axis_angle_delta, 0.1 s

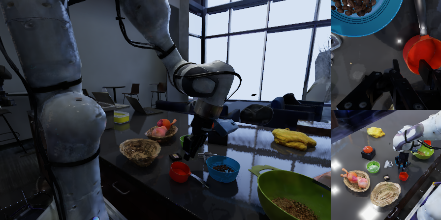R 340 -128 76, -14 28 -95, -99 -1 14, 37. Camera -133 -422 370, 74 64 -21, 65 -76 -2

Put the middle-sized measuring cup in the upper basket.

position: -0.7 0.8 -2.9; rotation: -0.05 -0.51 0.86 2.9; gripper: 3.7
